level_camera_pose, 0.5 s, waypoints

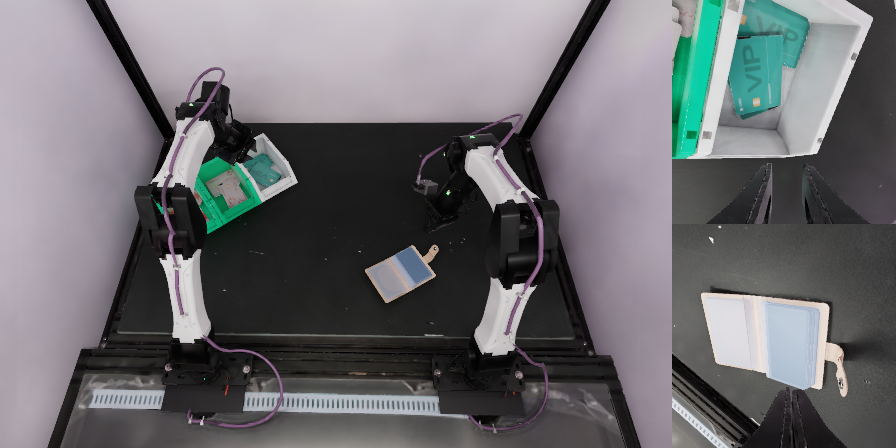R 208 838 483, -36 91 -22, 80 42 43, 0. L -243 801 697, 27 89 36, 52 -45 73, 15. Camera 956, -2 86 51, 100 2 0
R552709371464591478580542543000 L439700424527589536552455573015

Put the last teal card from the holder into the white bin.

L438693417529587539551451571017
